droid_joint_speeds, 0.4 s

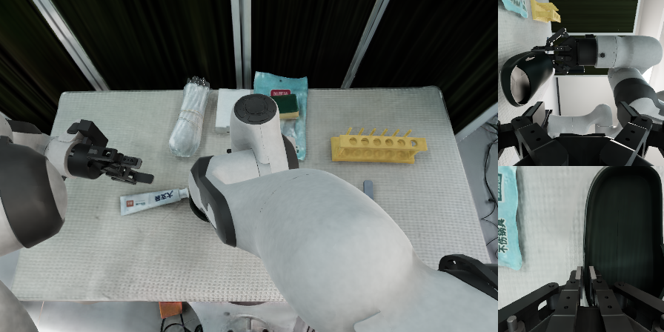R joints 59 22 -30 -128 19 146 59, 478 10 81, 0 0 -100, -100 -2 0, 7. L joints 4 38 28 -114 -65 60 26, 445 243 193, -14 -99 1, -1 1 100, 85. Camera 186 6 855, 40 1 -92, 5 -100 0

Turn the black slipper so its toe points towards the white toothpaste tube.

[-0.11, 0.20, 0.14, 0.04, 0.17, 0.14, -0.11, 1.00, -0.01, 0.00, 0.01, 0.00, 0.00, -0.01, 0.00, 0.00]
